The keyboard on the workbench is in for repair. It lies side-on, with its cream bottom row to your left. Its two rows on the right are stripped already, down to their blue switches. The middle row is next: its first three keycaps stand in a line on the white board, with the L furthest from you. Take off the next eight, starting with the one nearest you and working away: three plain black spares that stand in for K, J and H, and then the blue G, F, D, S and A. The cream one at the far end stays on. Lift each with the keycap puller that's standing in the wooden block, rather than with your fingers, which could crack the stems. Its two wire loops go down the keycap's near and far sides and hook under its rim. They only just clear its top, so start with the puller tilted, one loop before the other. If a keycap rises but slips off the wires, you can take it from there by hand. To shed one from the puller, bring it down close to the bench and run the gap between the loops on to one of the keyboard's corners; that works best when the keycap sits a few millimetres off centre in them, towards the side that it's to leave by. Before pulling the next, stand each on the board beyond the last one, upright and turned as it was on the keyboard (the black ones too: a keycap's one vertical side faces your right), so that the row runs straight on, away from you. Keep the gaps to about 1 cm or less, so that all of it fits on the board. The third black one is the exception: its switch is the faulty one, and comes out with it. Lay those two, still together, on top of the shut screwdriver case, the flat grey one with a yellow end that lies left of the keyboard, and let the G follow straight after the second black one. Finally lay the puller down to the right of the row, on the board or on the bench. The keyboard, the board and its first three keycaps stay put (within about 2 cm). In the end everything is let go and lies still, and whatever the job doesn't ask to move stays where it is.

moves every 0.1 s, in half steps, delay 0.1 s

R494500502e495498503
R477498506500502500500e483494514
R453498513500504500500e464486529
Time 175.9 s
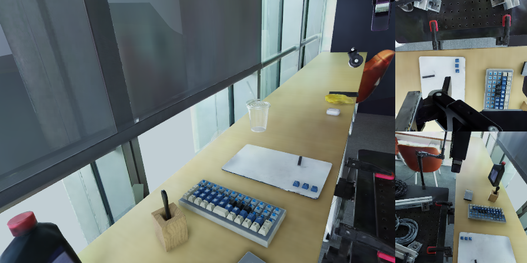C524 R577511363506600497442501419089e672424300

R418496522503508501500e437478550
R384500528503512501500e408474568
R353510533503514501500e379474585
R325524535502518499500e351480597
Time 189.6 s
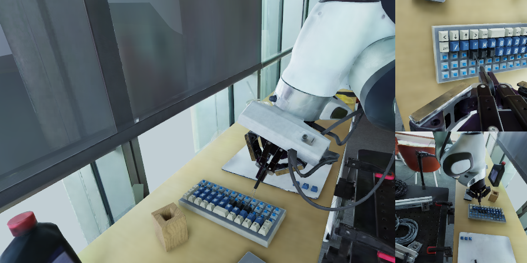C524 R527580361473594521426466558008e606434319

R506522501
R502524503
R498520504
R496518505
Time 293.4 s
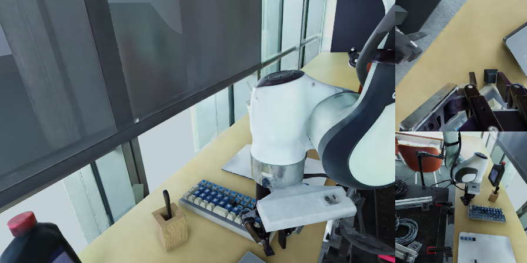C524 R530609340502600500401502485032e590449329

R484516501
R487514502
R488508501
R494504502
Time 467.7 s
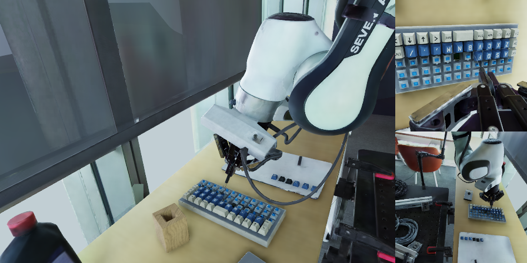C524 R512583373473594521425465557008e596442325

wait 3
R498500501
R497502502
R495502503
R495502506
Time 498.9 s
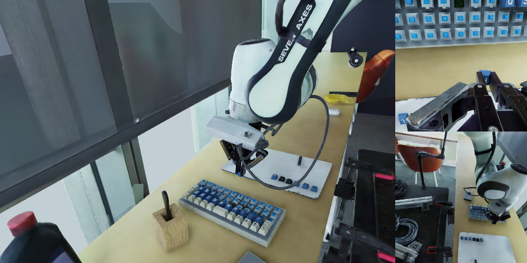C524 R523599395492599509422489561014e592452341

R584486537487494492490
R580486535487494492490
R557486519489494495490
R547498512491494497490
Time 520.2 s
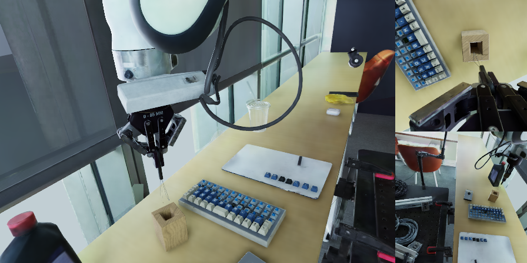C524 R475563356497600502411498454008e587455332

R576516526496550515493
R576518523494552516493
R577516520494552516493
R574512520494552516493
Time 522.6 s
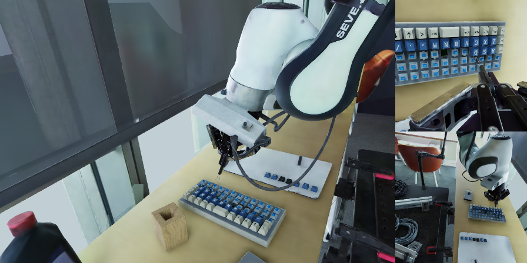C524 R508580377474594521425466556008e597442326

R495510493
R495506493
R495506493
R495506493
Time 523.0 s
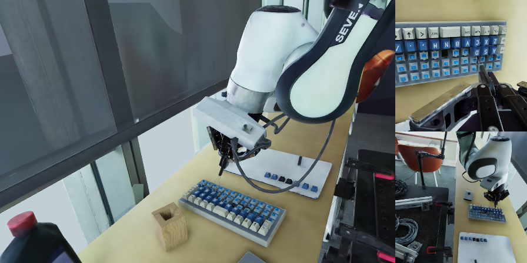C524 R508580377473594522425466557008e597442326

R497506495
R498504497
hold
hold
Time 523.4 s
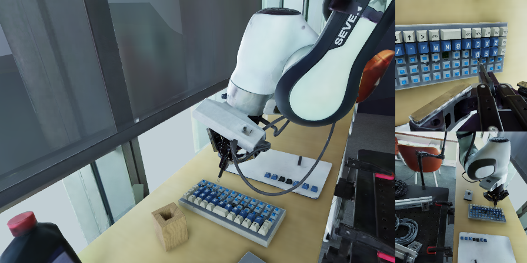C524 R508581376473594521426466557008e596443326

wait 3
R499504503
R501510504
R502516506
R503516508
R503514508
R500508507
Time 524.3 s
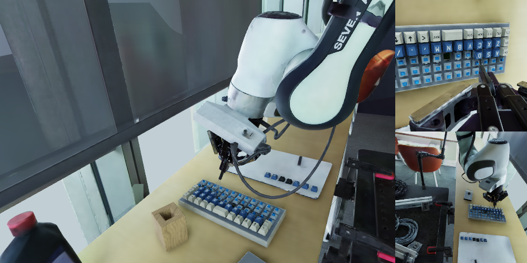C524 R508583376473594521426466557008e595443327

R499504506
R498502504
R498500504
R498500504
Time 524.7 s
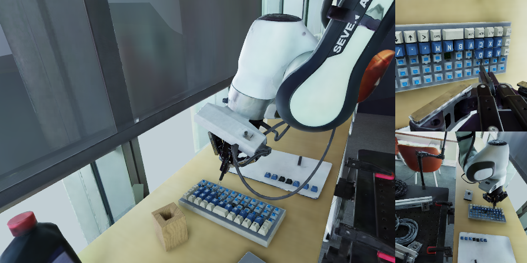C524 R509583376473594521426466557008e595444327

R498500504
hold
hold
hold
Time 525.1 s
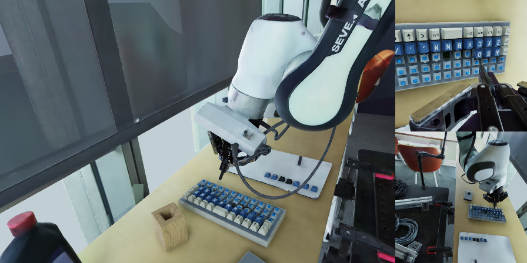C524 R508583377473594521425465557008e595444327

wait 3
R498500504
R496500505
R495500506
R495500506
R496502505
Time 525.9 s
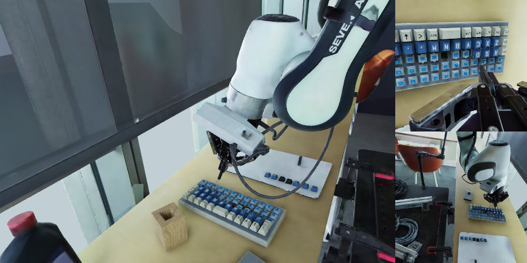C524 R508583378472594521425465557008e595444328

R498502504
R499506503
R500508500
R500512500498502497493
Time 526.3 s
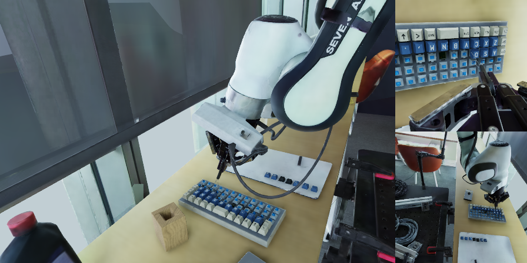C524 R507584378472594521425465557008e594445328

R500514500
R495510503493502493493
R493508507489500488493
R489502512485500481493
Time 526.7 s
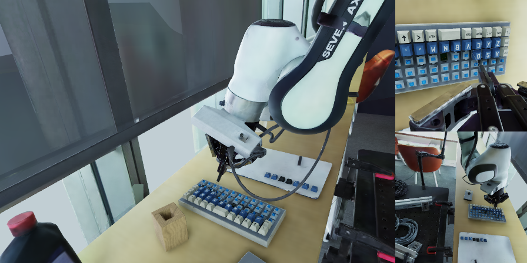C524 R507586378474595519425468558008e594446329

R486498515481500476493
R482496517482500474493
R482498517482500474493
R485502513484500477493
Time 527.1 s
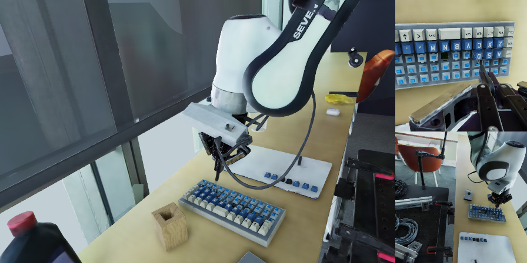C524 R505585380485598511422481560008e593447333

R485504510484500480493
R485506510484500480493
R488504508488500482493
R491504508490500485493
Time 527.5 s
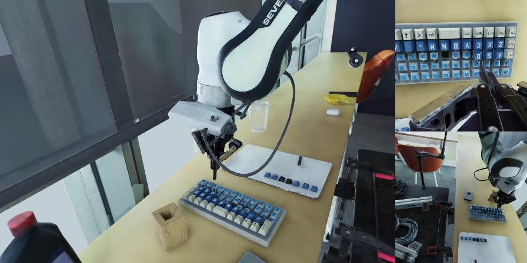C524 R503585382494600504421493561008e591450336

R493504507490500485493
R495504503492500488493
R498502504496500491493
R501502502498500494493
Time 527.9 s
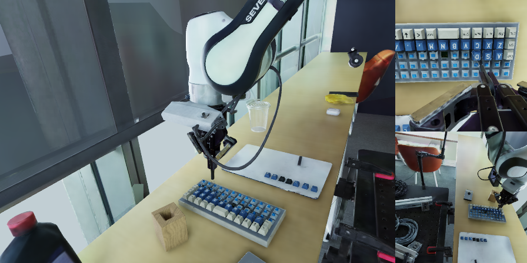C524 R501585382498600501421498561008e590453337

R504502499
R506500498
R507498500
R506498501
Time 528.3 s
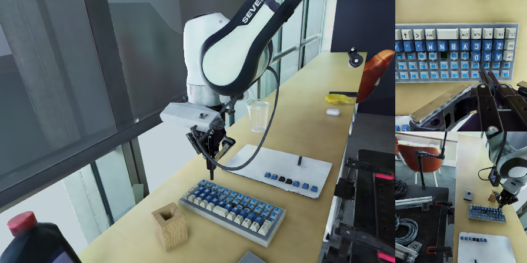C524 R501585382498600500421499561008e589454338

R504498502
R504500502
R504500502
R504500502
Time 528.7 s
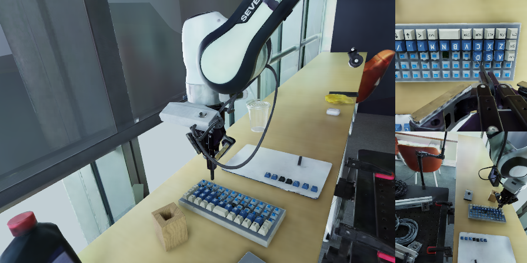C524 R501585382500600499421500561008e589454338

R502500503
R502500503
hold
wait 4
R502496499
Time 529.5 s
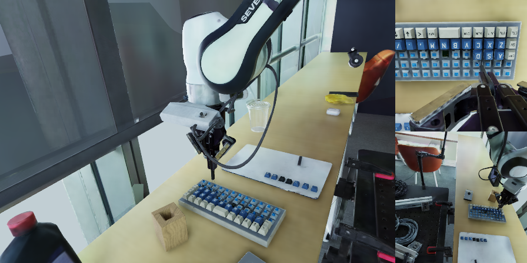C524 R502585382500600500421500561008e589454338

R502494499
R502494499
R502494499
R502494499
R502494499
R501494497
R501494497
R501494497
R501494497
R502496499
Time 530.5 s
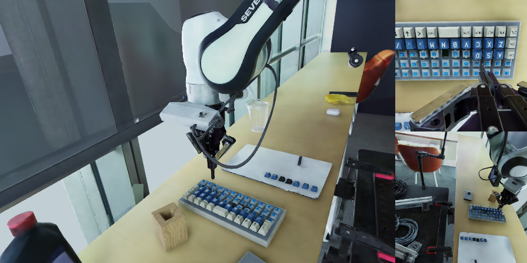C524 R502585383500600500421500561008e589454338

R502496499
hold
hold
hold
hold
hold
R503498498
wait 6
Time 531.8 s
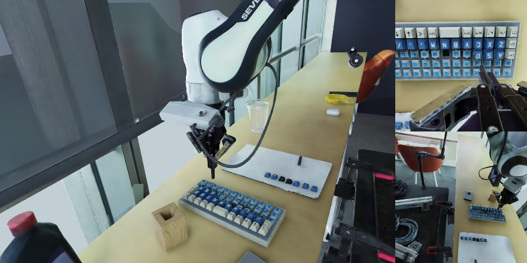C524 R502584382500600500421500561008e590453337

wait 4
R497498499
R499492498
R499486498
R499482498
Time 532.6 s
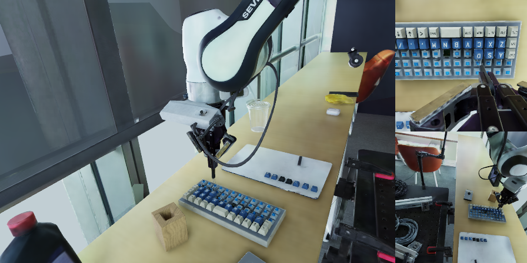C524 R502584382500600500421500561008e590453337

R499478498
R503476498
R505472497
R505468497
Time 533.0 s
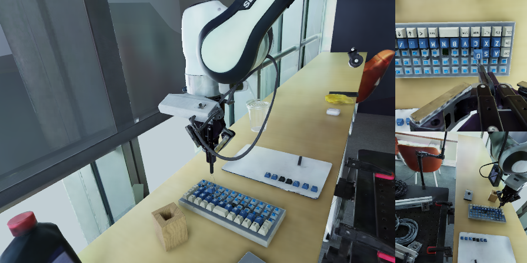C524 R501580382499600500421499561008e591451337

R505478497
R504488495
R505500497
R505506497
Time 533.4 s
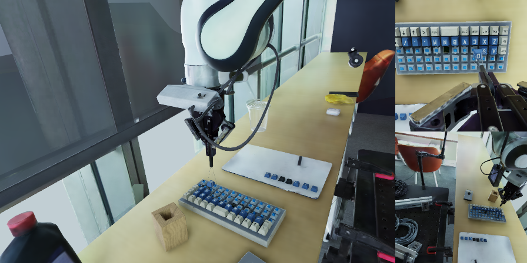C524 R501575382499600500421499561008e593449336

R503508498
R503508498
R501506497
R499506498
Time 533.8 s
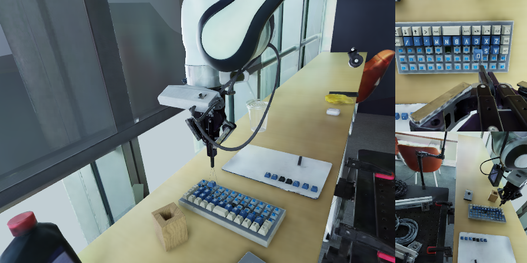C524 R502576382500600500421500561008e593449336

R497504499
R497504502
R497504502
R497504502
R497504502
R497504502
R497504502
R495502503
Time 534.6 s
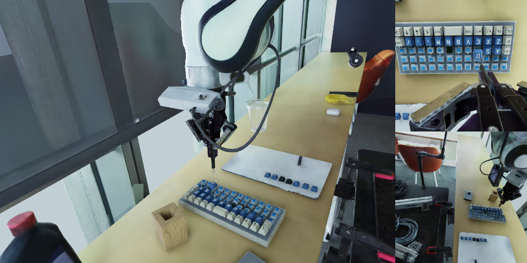C524 R502576382500600500421500561008e593449336

R495500503
R495500503
R495498503
R494500502
R496500501
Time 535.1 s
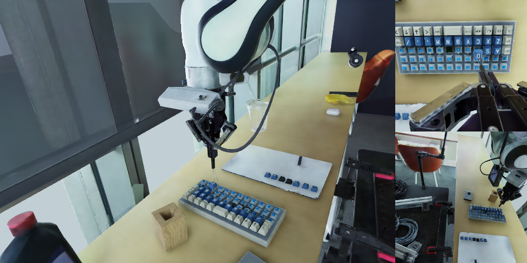C524 R502576382500600500421500561008e593449336

hold
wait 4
R509500484500492500493
R519500470500484500493
R532500444500472500493
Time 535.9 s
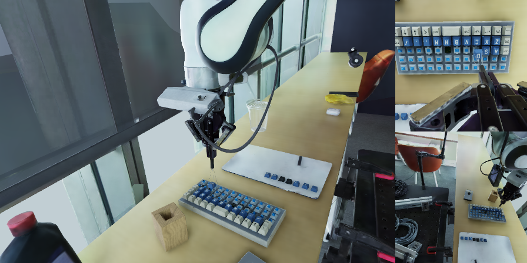C524 R502576382500600500420500560008e593449336

R548498421498462501493
R550492425499464503493
R557486420498460504493
R562482417498458504493
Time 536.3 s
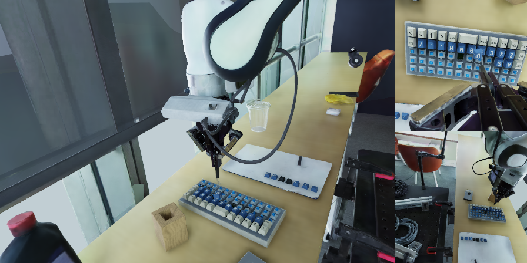C524 R505578373502600500412502548008e594447334

R559482426499462506493
R562484421499460506493
R566484416501456504493
R560486425501460504493
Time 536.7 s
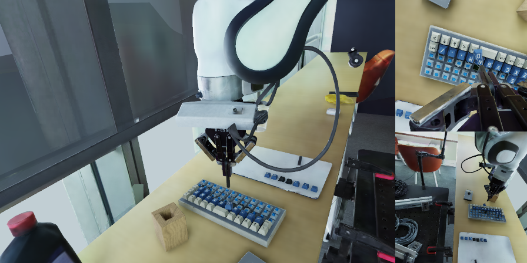C524 R510578363502600500405502532008e598442331

R562484421501458504493
R565484417499456506493
R560484428499460506493
R563488426499460506493
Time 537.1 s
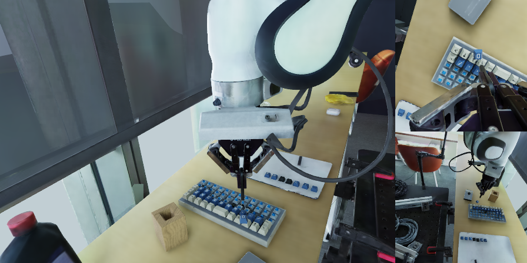C524 R517578352502600500401502513008e602438328

R563488426501458504493
R557490432501460504493
R547508448501470504493
R536520468500478507493
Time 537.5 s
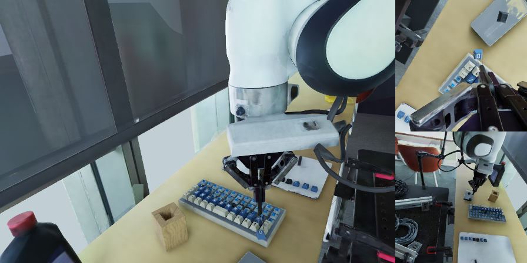C524 R523578341503600500400503496008e606435325

R529530482500484507493
R522528490501488504493
R515528494501492504493
R509524496501492504493
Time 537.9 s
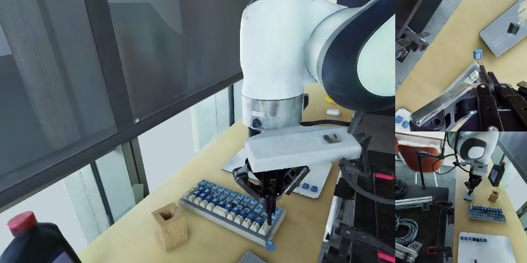C524 R526582339502600500401502490008e606434324

R507524495501494504493
R507522495501494504493
R505522497499494503493
R506520498499494503493
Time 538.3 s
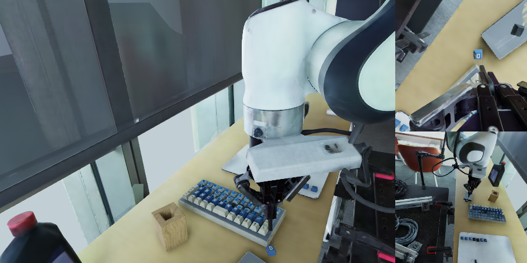C524 R526586338502600500401502489008e604436325

R503518498499496506493
R502510499499496506493
R502506499499496506493
R503502501501496504493
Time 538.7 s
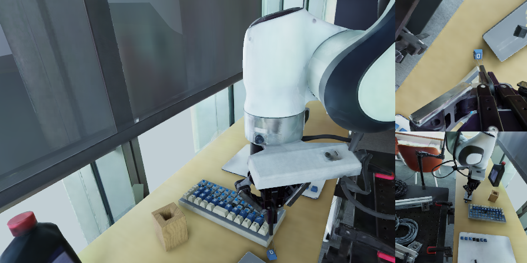C524 R527588338502600500401502489008e602437325

R503500501501496504493
R503500501499496503493
R503502505499496503493
R505504511
R506506513
